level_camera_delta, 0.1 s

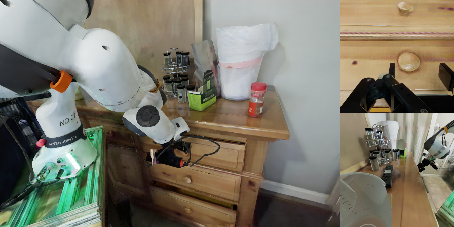R -8 498 604, 23 82 53, -92 0 40, 65. Camera 352, -5 45 89, 99 10 0

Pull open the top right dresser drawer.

R515531524502501499501
